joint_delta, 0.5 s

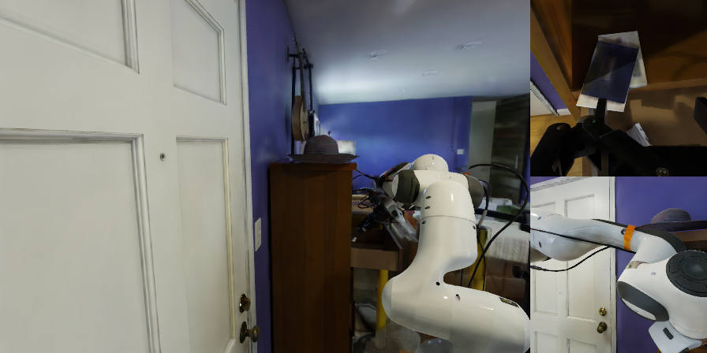R joints -91 33 12 -83 45 111 73, 678 278 -340, -8 74 -67, 99 13 2, 80. Camera -623 96 101, 87 47 -13, 47 -88 -3

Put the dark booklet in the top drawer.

R508350490300507598542496
